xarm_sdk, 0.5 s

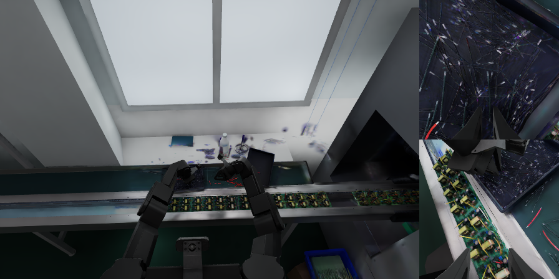R 558 -104 152, 4 73 -69, 77 -46 -44, 35. L 610 68 29, 6 -9 -99, -84 -54 0, 10. Camera -109 -54 1141, 70 -1 -72, -3 -100 -2
right.set_servo_cartesian([558.4, -104.2, 152.0, -147.2, -35.4, 39.0])
right.set_gripper_position(294)
left.set_servo_cartesian([609.8, 67.9, 28.8, -179.9, -6.4, -57.3])
left.set_gripper_position(86)

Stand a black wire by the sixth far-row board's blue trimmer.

right.set_servo_cartesian([558.3, -104.3, 152.1, -147.3, -35.2, 39.0])
right.set_gripper_position(289)
left.set_servo_cartesian([603.4, 68.9, 15.6, -180.7, -5.8, -56.7])
left.set_gripper_position(96)
